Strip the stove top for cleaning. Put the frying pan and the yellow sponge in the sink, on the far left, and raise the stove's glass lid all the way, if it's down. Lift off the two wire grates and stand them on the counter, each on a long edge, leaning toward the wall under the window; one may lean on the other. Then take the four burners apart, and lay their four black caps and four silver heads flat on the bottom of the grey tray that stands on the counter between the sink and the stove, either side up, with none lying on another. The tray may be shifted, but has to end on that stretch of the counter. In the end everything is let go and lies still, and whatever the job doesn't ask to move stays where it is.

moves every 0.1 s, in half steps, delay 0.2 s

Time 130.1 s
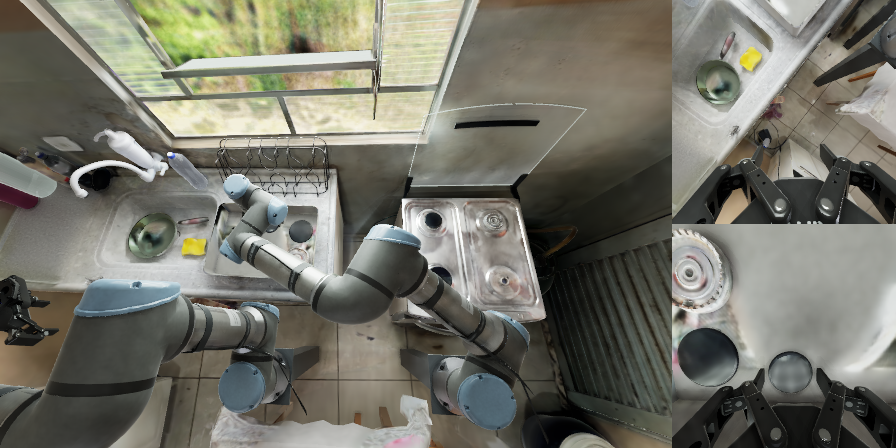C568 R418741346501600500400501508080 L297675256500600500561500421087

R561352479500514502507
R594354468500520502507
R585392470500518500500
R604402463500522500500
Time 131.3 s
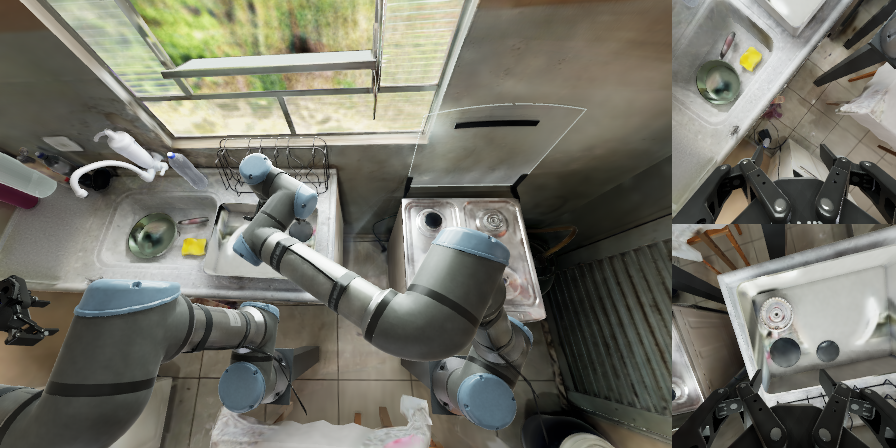C568 R448705335500600500405500530087 L297675256500600500561500421087

R616418459500524500500
R620418457500526500500
R622414455500526500500
R618416457500526500500
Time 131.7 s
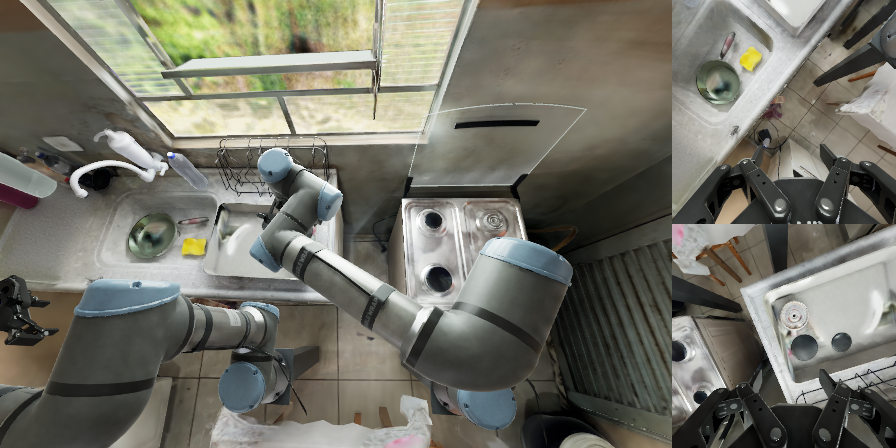C568 R464694330500600500409500541087 L297675256500600500561500421087

R614420459500524500500
R585440470500518500500
R557460478500512500500
R533478487500506500500
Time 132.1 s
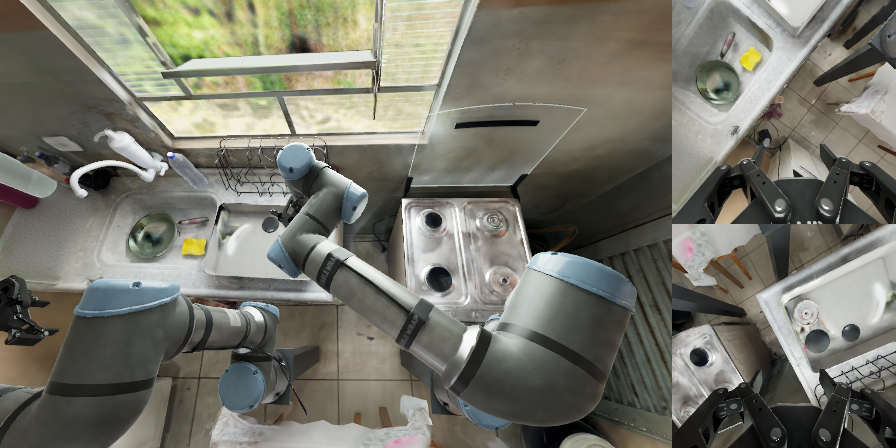C568 R477684325501600500413500550087 L297675256500600500561500421087

R518488493
R510492496
R506494498
R504496500
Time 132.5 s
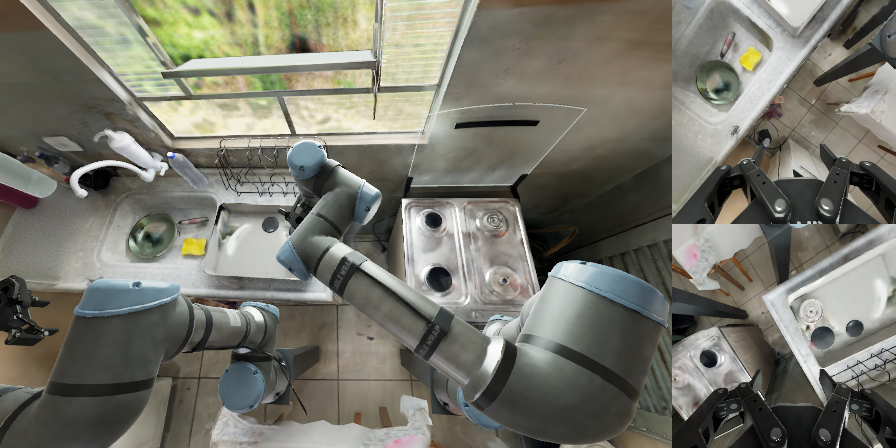C568 R482681323501600500415501553087 L297675256500600500561500421087

hold
hold
hold
hold
